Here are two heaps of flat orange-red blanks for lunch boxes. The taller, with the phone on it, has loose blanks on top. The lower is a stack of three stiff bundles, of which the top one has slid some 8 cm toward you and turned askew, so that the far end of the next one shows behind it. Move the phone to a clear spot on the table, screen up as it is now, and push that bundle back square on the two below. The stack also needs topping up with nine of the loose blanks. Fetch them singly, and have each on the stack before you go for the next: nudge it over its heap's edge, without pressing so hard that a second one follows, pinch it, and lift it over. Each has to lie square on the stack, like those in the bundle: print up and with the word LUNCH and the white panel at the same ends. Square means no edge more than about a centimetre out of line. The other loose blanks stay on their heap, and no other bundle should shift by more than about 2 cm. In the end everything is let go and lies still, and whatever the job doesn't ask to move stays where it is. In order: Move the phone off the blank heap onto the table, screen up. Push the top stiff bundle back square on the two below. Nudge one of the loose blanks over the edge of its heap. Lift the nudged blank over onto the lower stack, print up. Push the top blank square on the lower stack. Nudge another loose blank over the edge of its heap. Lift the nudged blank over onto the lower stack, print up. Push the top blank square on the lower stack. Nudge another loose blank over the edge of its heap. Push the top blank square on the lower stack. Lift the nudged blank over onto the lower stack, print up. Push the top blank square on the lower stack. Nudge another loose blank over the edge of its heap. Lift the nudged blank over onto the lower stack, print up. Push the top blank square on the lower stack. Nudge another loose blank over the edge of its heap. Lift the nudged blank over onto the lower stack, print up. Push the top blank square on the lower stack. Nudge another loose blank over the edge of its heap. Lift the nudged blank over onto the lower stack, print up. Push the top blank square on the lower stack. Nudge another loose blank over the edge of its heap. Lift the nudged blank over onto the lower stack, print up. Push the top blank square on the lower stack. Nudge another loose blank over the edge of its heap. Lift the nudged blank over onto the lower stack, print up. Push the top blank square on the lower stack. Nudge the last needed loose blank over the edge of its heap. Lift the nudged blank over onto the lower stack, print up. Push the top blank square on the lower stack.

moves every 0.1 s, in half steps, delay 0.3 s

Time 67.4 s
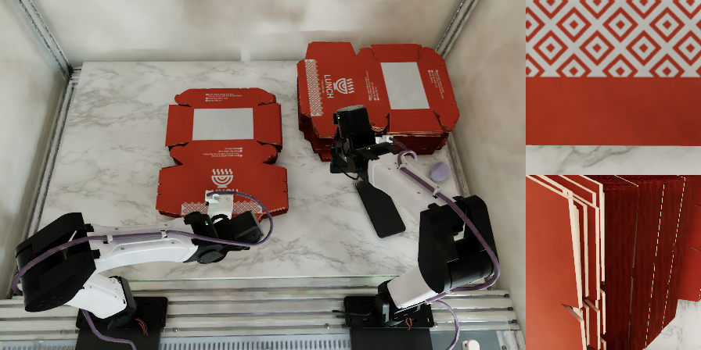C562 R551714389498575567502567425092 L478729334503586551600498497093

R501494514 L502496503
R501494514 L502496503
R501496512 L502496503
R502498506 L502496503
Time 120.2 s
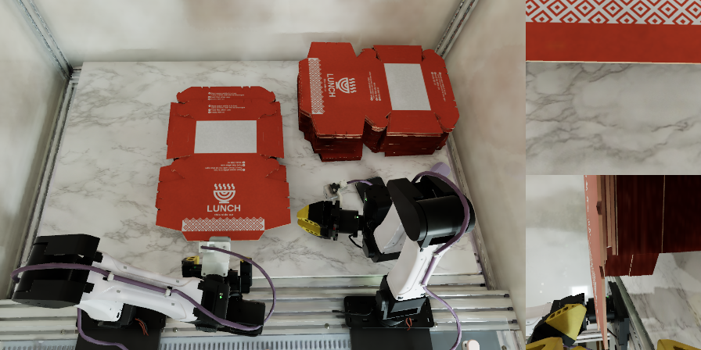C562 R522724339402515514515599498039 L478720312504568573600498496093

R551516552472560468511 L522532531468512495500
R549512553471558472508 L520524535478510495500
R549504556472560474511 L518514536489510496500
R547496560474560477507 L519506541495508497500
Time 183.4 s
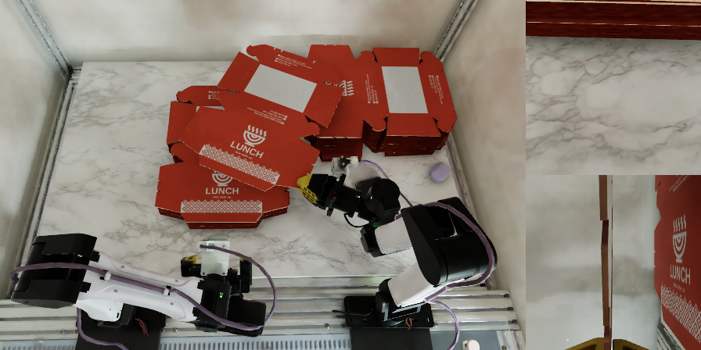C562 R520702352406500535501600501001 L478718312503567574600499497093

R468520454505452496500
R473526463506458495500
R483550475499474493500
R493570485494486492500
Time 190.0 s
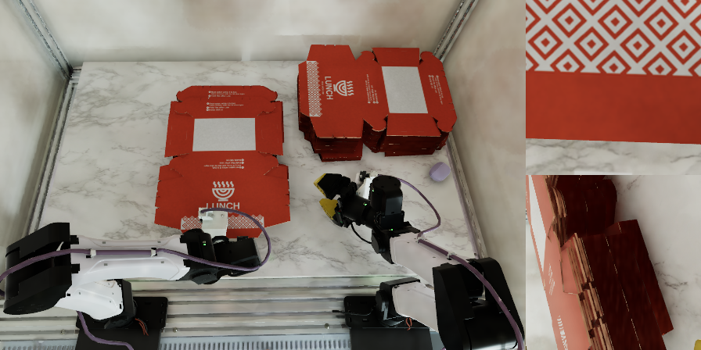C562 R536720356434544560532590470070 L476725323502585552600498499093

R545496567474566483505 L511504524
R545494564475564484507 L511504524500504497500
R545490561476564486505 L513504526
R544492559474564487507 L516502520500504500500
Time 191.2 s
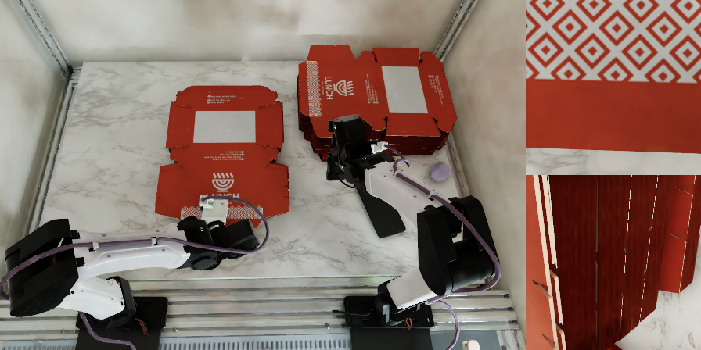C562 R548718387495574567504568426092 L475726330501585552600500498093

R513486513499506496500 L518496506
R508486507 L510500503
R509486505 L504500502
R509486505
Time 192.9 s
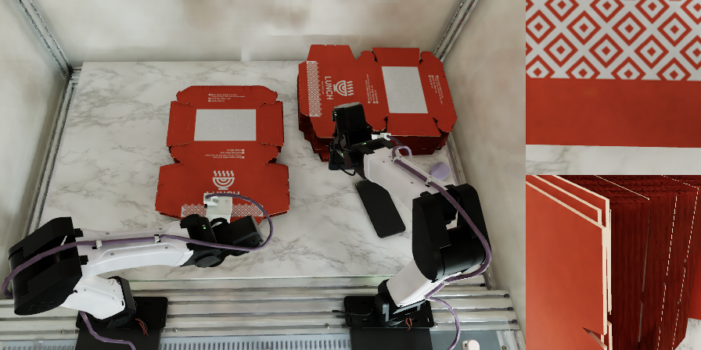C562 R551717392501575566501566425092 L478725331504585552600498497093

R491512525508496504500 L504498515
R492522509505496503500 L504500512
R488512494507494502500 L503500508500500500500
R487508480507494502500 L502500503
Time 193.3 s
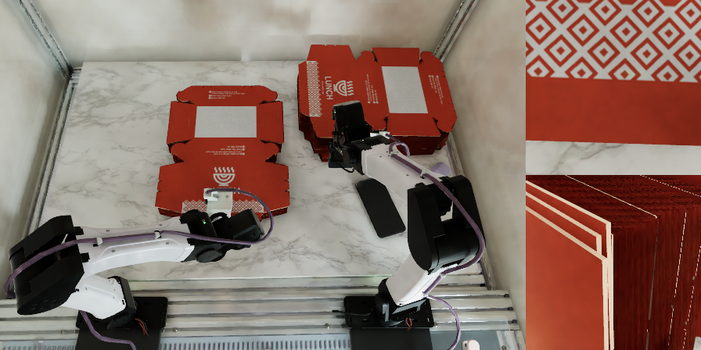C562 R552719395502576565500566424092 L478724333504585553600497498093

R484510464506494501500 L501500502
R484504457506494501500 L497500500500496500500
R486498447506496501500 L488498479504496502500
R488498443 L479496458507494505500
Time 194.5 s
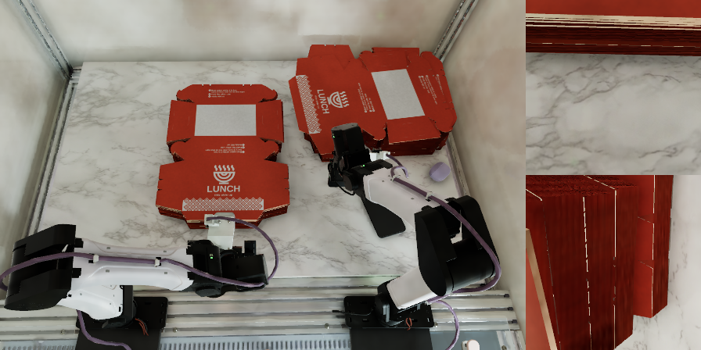C562 R551722383502574567501567426093 L480720319506577563600496496093

R472436509562492514500 L470482514515490503500
R465442510565490515500 L471484515515492506500
R458440515569488517500 L476486514513494507500
R458436518573486519500 L477486513512496509500
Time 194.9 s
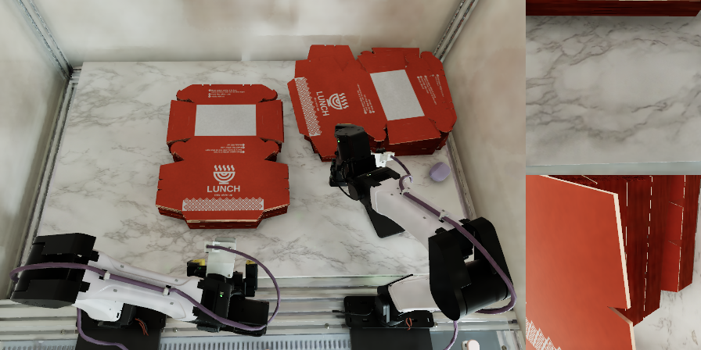C562 R551714382499565576499576435093 L481719310507571570600496494093

R464436516575486520487 L482490509509498508500
R467438513573486521487 L487492506507500505500
R467442506569486520479 L492496503
R462438504567484521486
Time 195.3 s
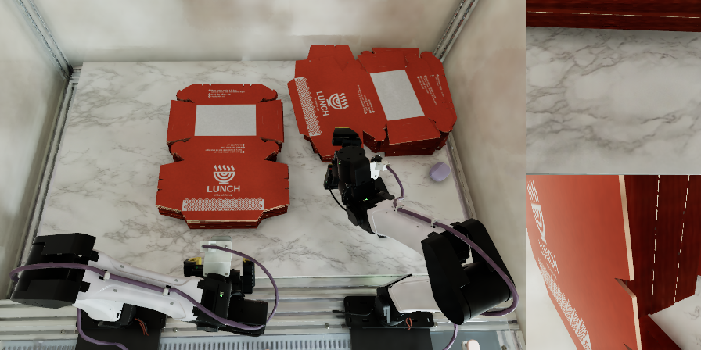C562 R547713383493544590496590456090 L479718311505569572600497497093

R464466500548484513479
R472494497531486506485
R475486491522486505492
R477478487518486504500
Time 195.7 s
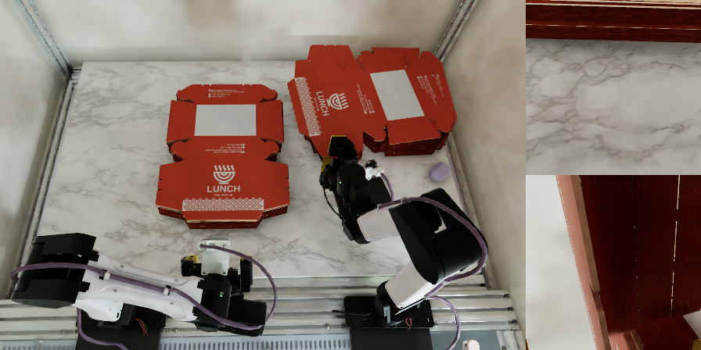C562 R545715385489524596491596475064 L478717312503567574600498497093

R478468485517488502500
R482472484514488502500
R481480482510488500500
R481484482508488501500
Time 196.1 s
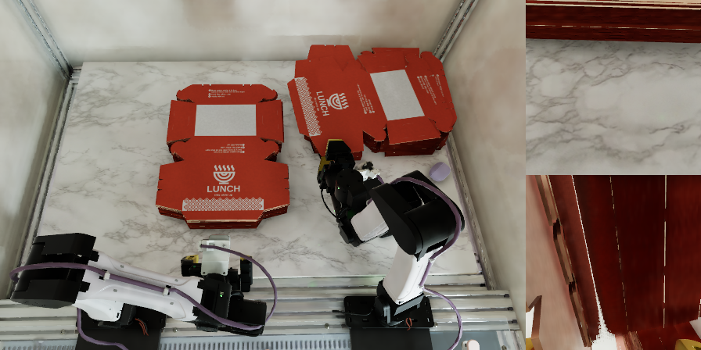C562 R544717387488518598489598481053 L478717312503567574600498497093

R483486485507490499500
R487484493508492501500
R492486496506496501500
R496492498
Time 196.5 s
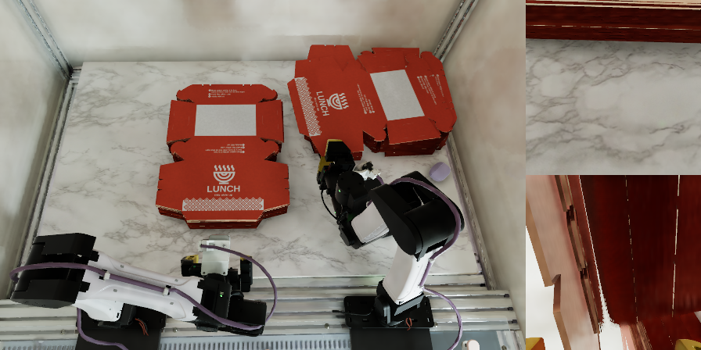C562 R543716386486515598490598483053 L478717312503567574600498497093

hold
hold
hold
hold
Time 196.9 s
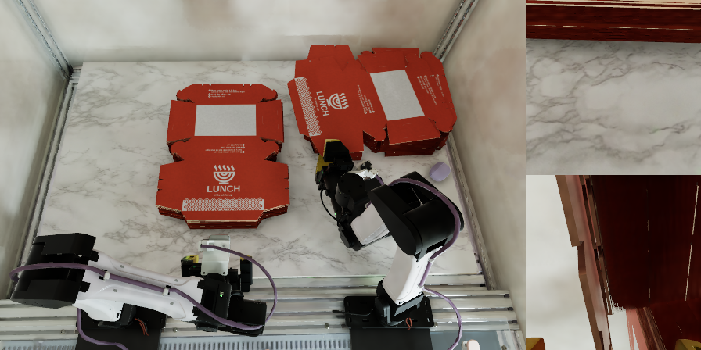C562 R541714385483512598490599486053 L478717312503567574600498497093

hold
R503492500506498482462
R503484500514496463462
R503480500516498472466
R504480502514500486485
R504472502512502496500
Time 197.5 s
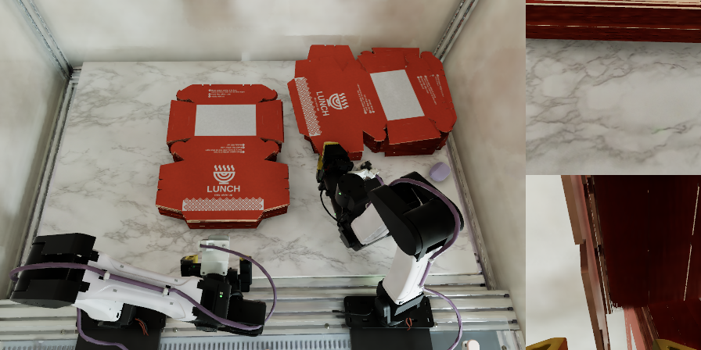C562 R541714385483512598494599487025 L478717312503567574600499497093

R504482502503502498500
R497454500511498501500
R490428500521492504500
R480446480511474501500
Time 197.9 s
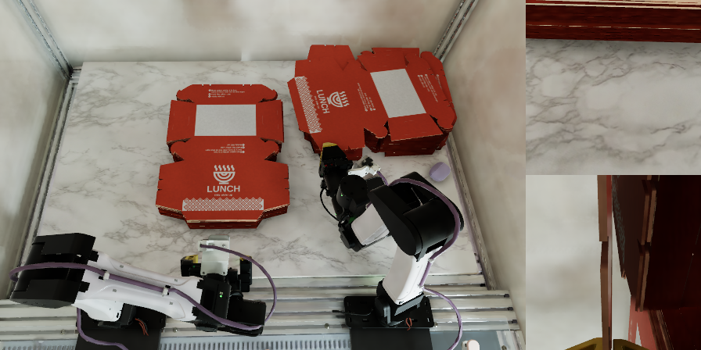C562 R541710385482506598502600494001 L478717312503567574600498497093

R470476462500458497500
R462488446496446495500
R461494441493444495500
R455498439496442495500
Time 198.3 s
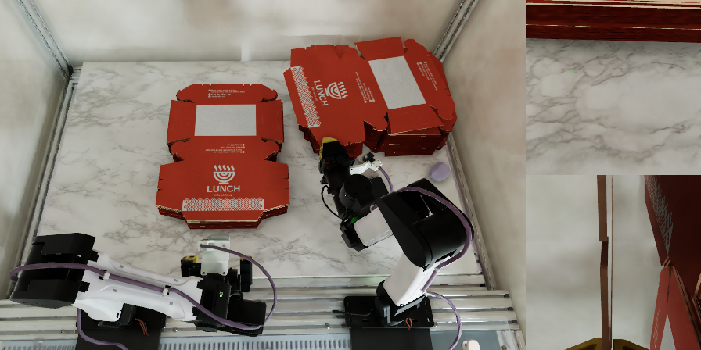C562 R539702383475498597500600502001 L478717312503567574600498497093

R452498433499440496500
R455502433500440497500
R457498432503440498500
R456504435500442497500
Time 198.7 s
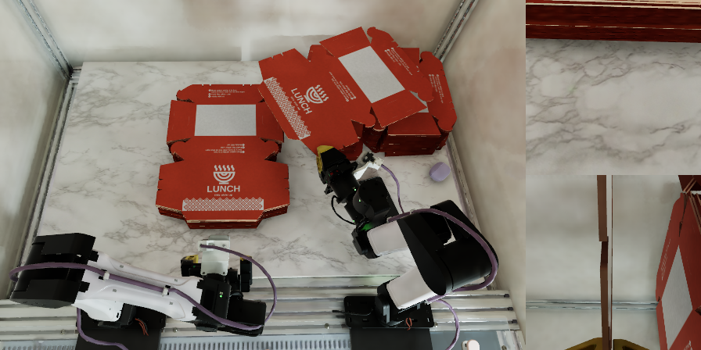C562 R534699374451498587500600502001 L478717312503567574600498497093

R458508437500442497500
R458498444504442499500
R462492451507442499500
R463494453507442499500
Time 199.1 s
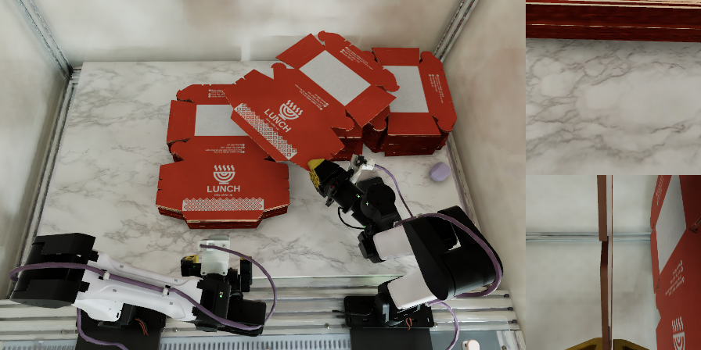C562 R527701364429500570501600500001 L478717312503567574600498497093

R463492453507444499500
R462492449508442501500
R460496443507442499500
R460506443506442498500
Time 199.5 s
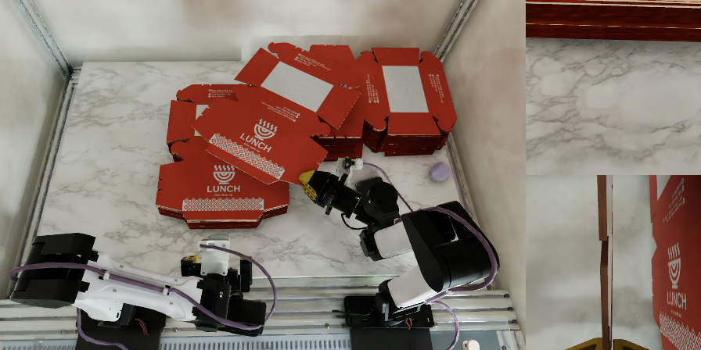C562 R521702355412501547501600499001 L478717312503567574600498497093

R460510443503442498500
R464522444503446495500
R468532446502450493500
R477550465499466493500
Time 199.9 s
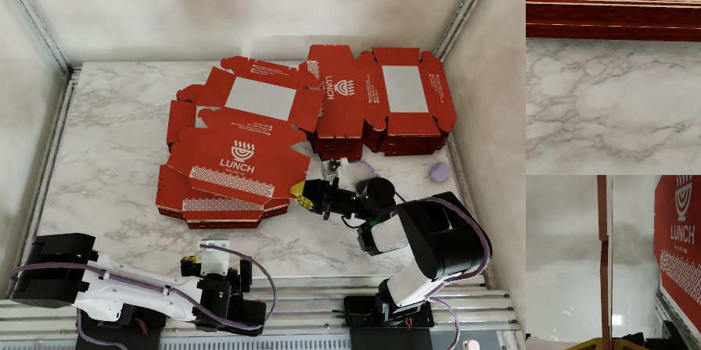C562 R516703347402501522501600500001 L478717312503567574600498497093

R486568486495480491500
R493556498495492494500
R497528505
R497506505
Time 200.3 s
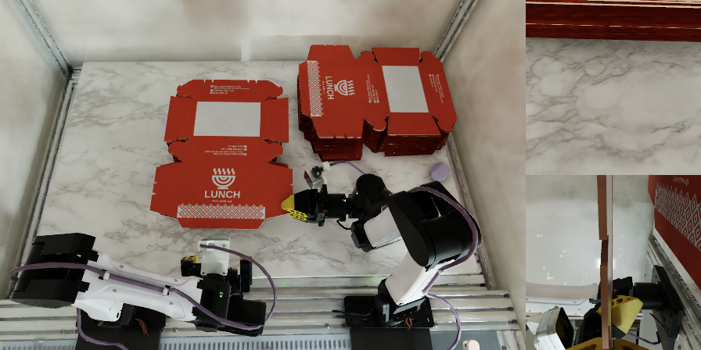C562 R511706339400502501502600503001 L478717312503567574600498497093

R497500505
R497502505
R497502505
R497502505
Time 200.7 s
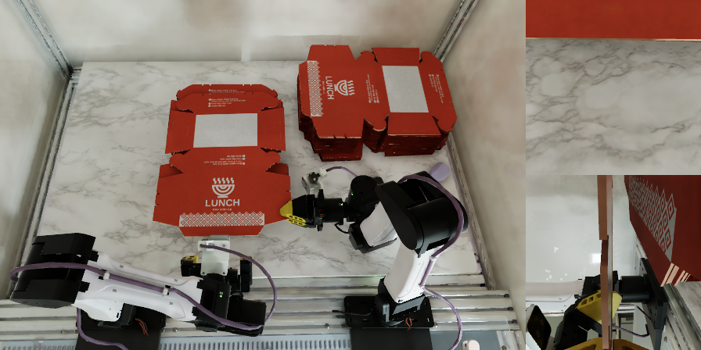C562 R511713338400505498505600500001 L478717312503567574600498497093

R498500504
hold
hold
hold
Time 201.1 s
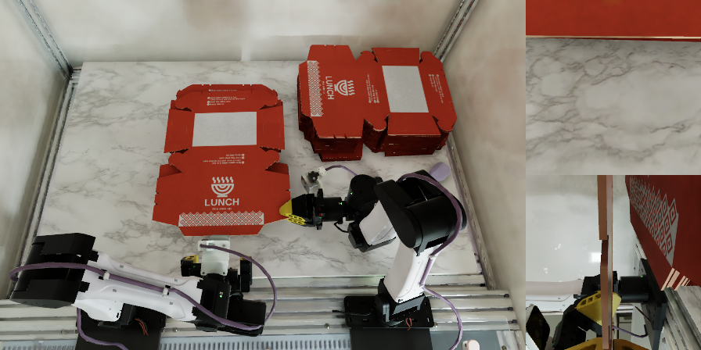C562 R510713338400505497505600501001 L478717312503567574600498497093

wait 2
R500510503
R500518503503500498500
R500530503502500496514
R500534503505502496509
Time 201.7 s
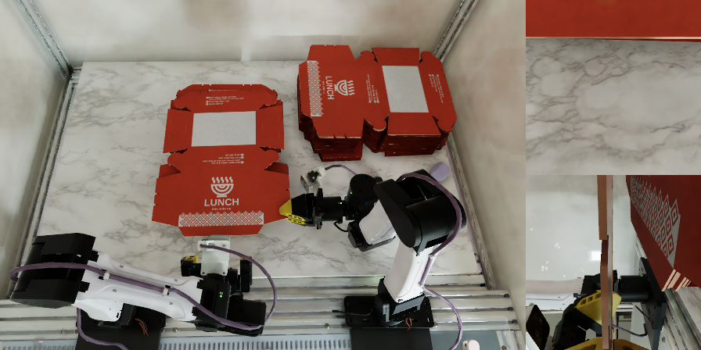C562 R510713338400505497505600502001 L478717312503567574600498497093

R501542502497502492517
R502544499493504491510
R502526503495504491524
R501514504497506490518
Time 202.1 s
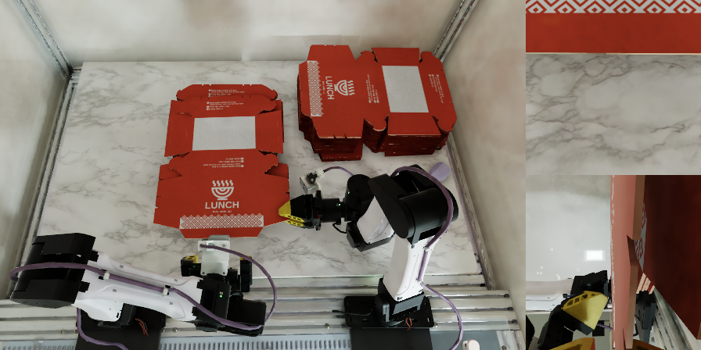C562 R510718339400507496507600502013 L478717312503567574600498497093

R522512505494514489509
R544508504493522491500
R556510499493526491500
R562516497490528490500
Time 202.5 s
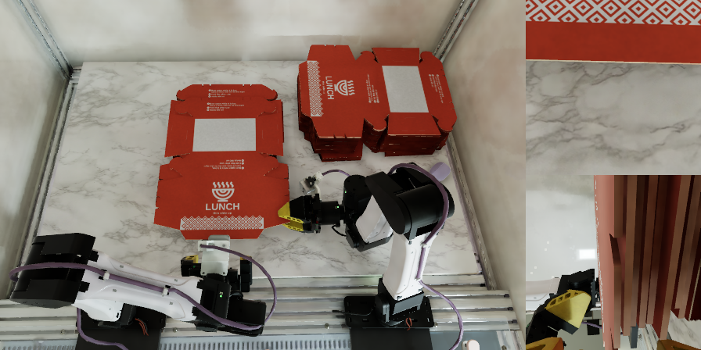C562 R510721338401510496510600502038 L478717312503567574600498497093

R549508497494522492500
R540500499499518496500
R526500497498512497500
R519504495495508497500
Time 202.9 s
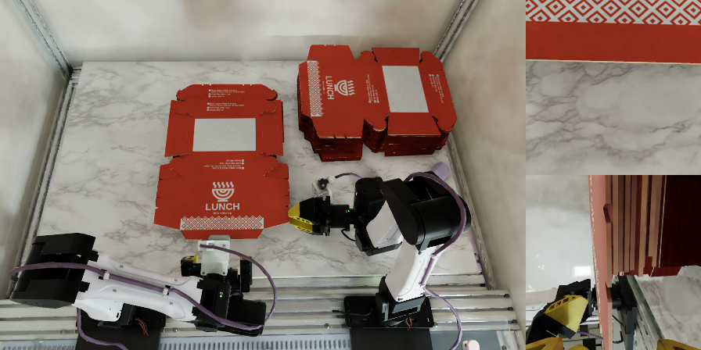C562 R517721338401512505512599501038 L478717312503567574600498497093

R512506493493506498500
R509506493493506498500
R509506493492506499500
R509506493492506499500
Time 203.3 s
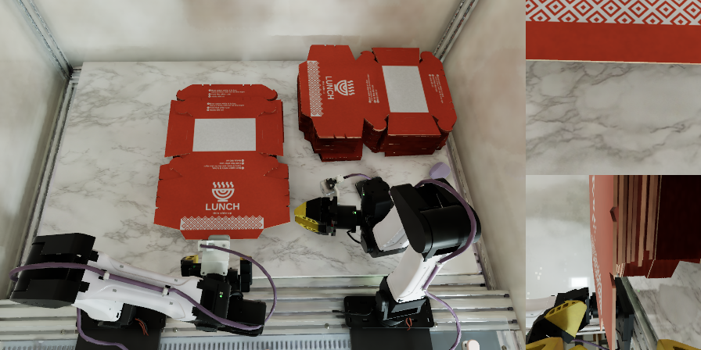C562 R520721339401513510513599503038 L478717312503567574600498497093

R508502497494504499500
R504500502
hold
hold
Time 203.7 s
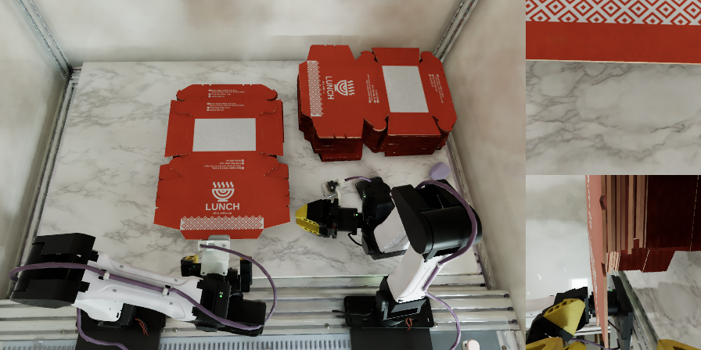C562 R521721338401514510514599500038 L478717312503567574600498497093

hold
R519504492488500497500 L505518506482504499500
R537504486481498495500 L508534514465506497500
R543492497481510489510 L509538521459506497500
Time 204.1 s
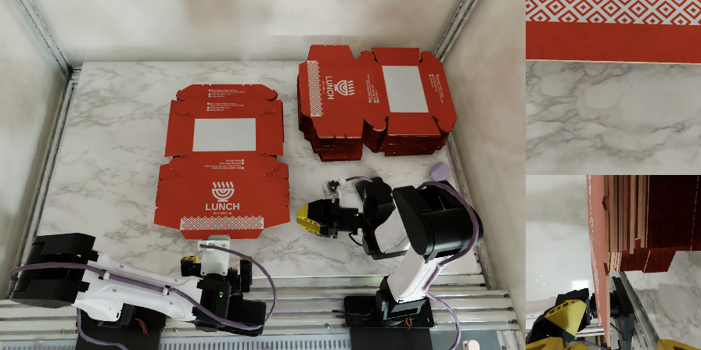C562 R521721338402514511514599500038 L478717312503567574600498497093

R537486504482516484510 L513536520461510495500
R529478508483522478516 L518532519466512496500
R529472518482530474511 L516530523469510496500
R529466523483532472517 L515520526479508496500
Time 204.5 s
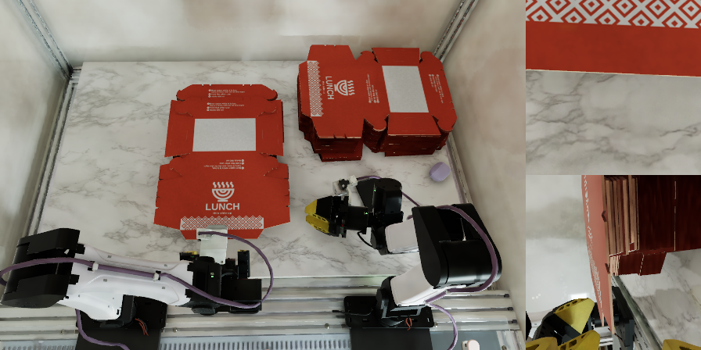C562 R527719340403518517517598495045 L477721316503577564600497499093

R529466523483534472512 L514512527486506496500
R525462521487530477517 L514508524492506496500
R522452521494526482512 L511504524498504497500
R512466516496518488506 L513504523
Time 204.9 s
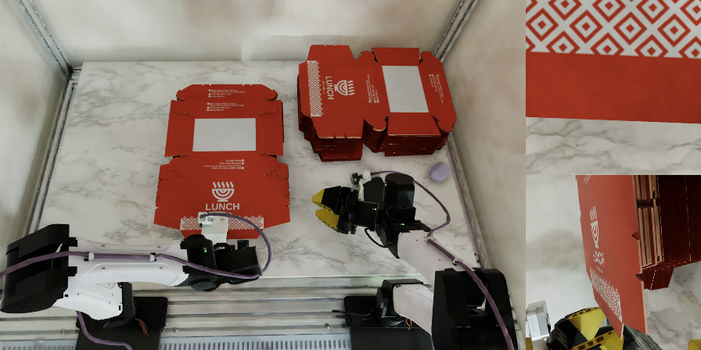C562 R531711342409528530527596490066 L476724321503584553600497499093

R506482511497510492500 L515504522
R501496504495504497500 L514504524
R498494504 L513504526
R497490505 L514504527
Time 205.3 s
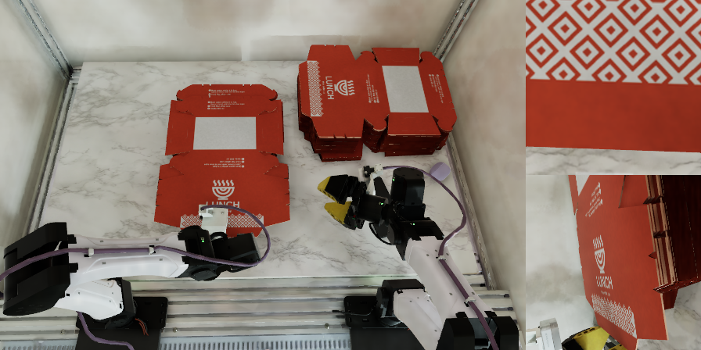C562 R535705345416536541533593486080 L476725324503585552600498498093

R495486507 L514506527502502499500
R496486508 L519502524
R498488507 L522500518
R497496502 L521498514
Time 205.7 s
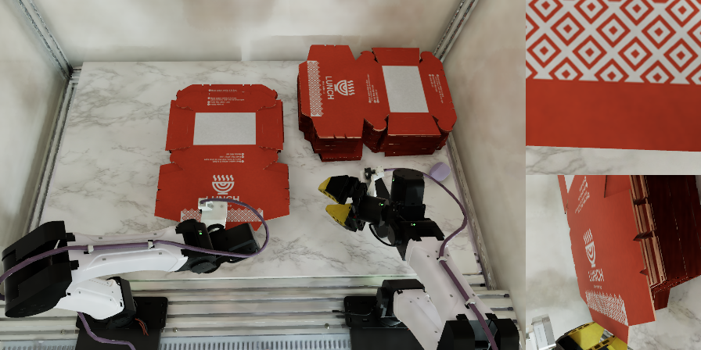C562 R535706345418538542534592482080 L475725328503585552600498499093

L523494513
L523494513
L524494511
L524494511
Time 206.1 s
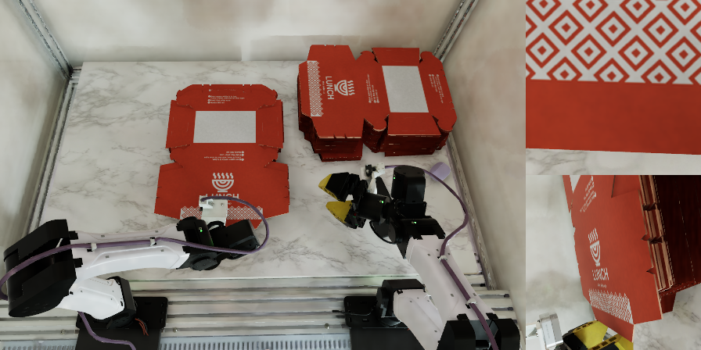C562 R535705346418538542534593483080 L475725329501585552600500498093

L524494511
L521494511
L516496508
L508498504
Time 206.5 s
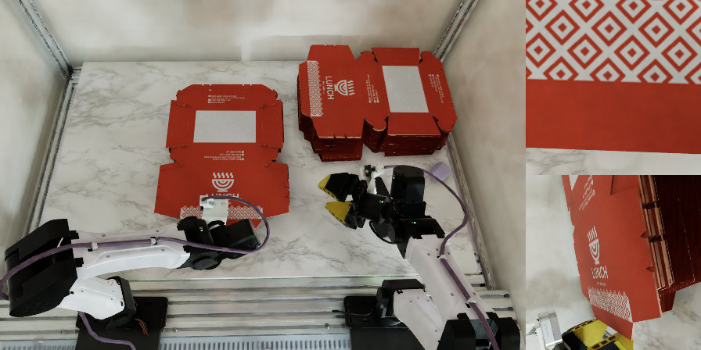C562 R535705346418538542534593483080 L475725330502585552600500498093

hold
hold
hold
L502498506
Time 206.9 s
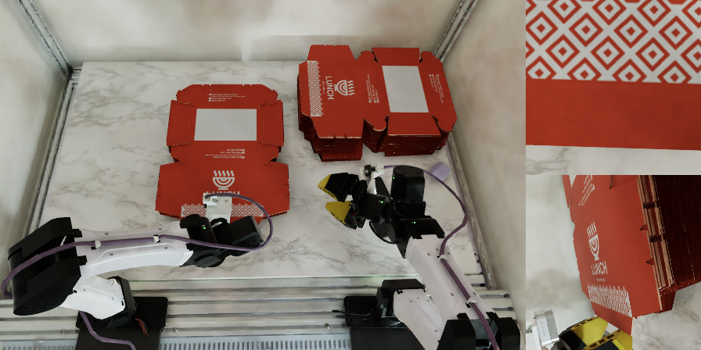C562 R535705346418538542534593483080 L478724331504585553600497498093

L506496513
L505498516
L502500516
L499502511
L497504510500500503500
L498504507
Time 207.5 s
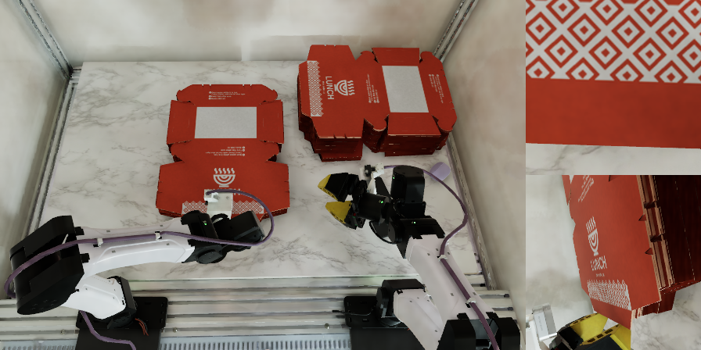C562 R535705346418538542534593483080 L478724333503585552600497498093

L500502503
hold
hold
hold
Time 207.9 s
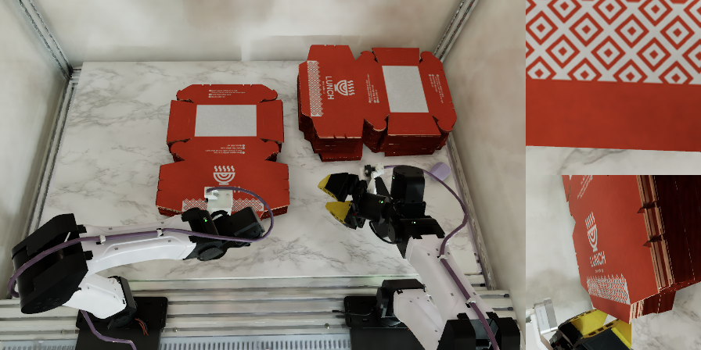C562 R535705346418538542534593483080 L478725334502585552600498498093

hold
L487498477504496502500
L474496457507494505500
L468482446519492508500
L455468446530490509500
L456446453543486507500
L456430461552486502500
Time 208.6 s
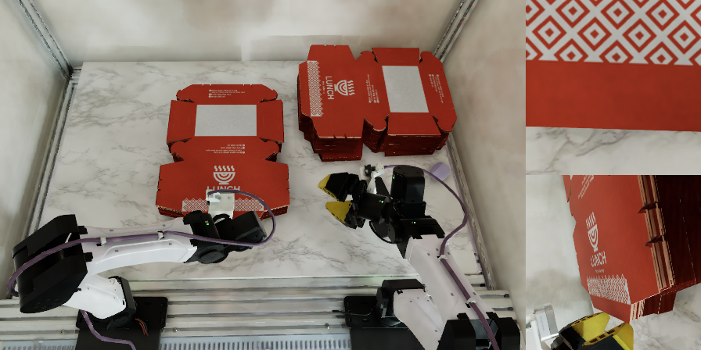C562 R535705346418538542534593483080 L479724333504585553600497498093

L457426462557486504500
L460424465559488504500
L477432462552492502500
L491446459545498505500
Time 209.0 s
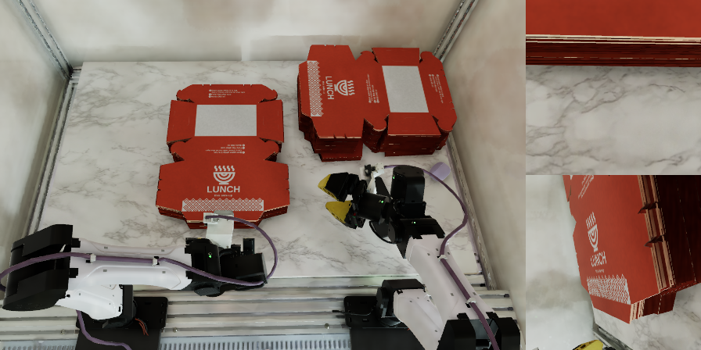C562 R535705346418538542534593483080 L479718321504575566600498496093

L485460478534496504500
L477468500524496504500
L471474515519494505500
L474478515516498508500
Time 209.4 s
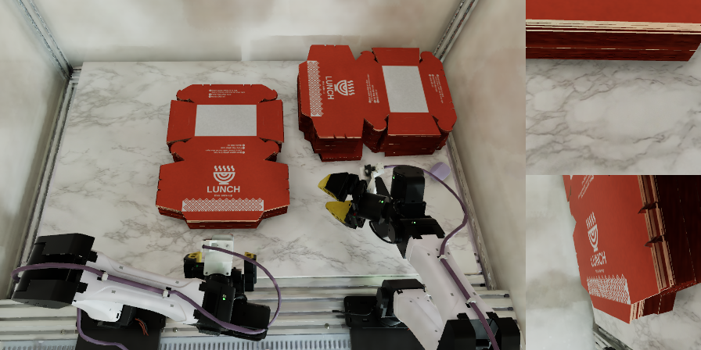C562 R535705346418538542534593483080 L481712311506561579600497495093

L476480514515498509500
L477482513513500510500
L480486510510500510500
L485490507508500507500
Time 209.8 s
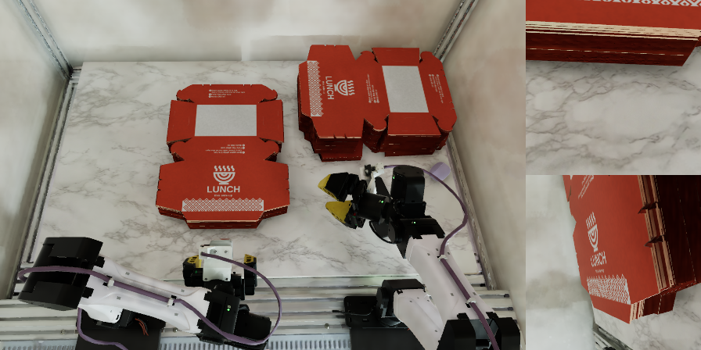C562 R535705346418538542534593483080 L481710311505558581600495497093

L488494504505500506500
L494498502
L496502501
hold
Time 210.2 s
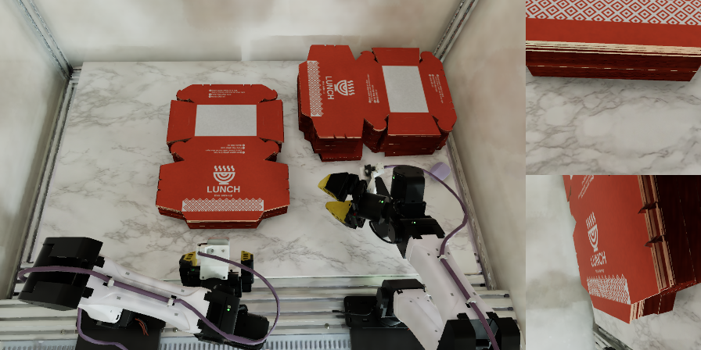C562 R535705346418538542534593483080 L479708312504554584600498497093

hold
hold
hold
hold
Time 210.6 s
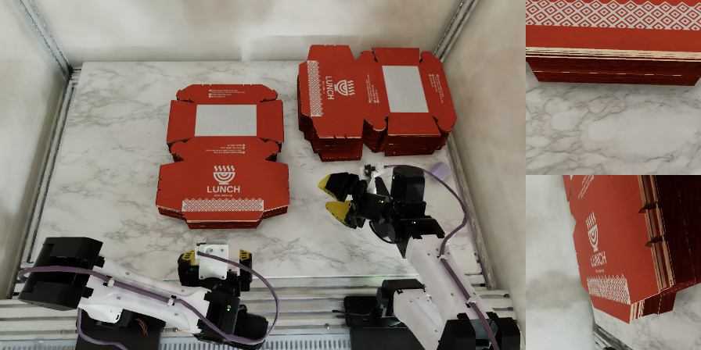C562 R535705346418538542534593483080 L478708312503553585600499497093

hold
hold
hold
hold
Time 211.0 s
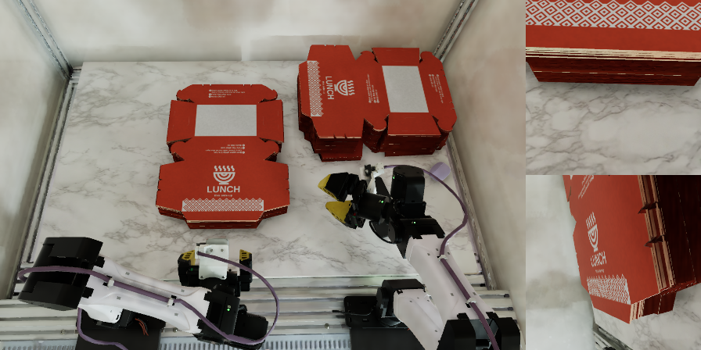C562 R535705346418538542534593483080 L478708312503553585600499497093

hold
hold
hold
hold
